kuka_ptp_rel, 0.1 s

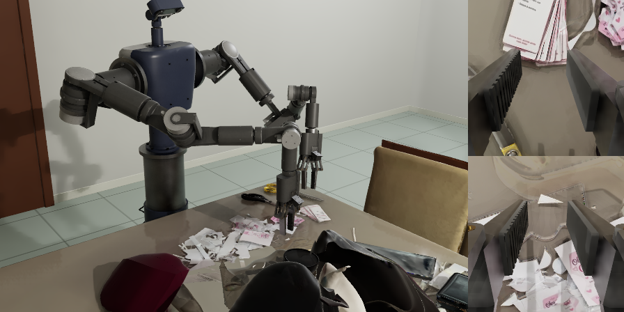R joints -20 100 44 -29 40 92 39, 600 -88 40, 0 1 -100, -16 -99 -1, 31. L joints -130 -81 137 -99 -41 100 -33, 547 171 88, 14 -28 -95, -44 -88 20, 35. Camera 1329 -1481 863, -52 78 -34, 83 56 0

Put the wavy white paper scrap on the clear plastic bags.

R: PTP_REL {A1 0.24, A2 0.05, A3 0.11, A4 0.25, A5 0.00, A6 0.02, A7 -0.18}
R: GRIP(30.5)
L: GRIP(34.5)
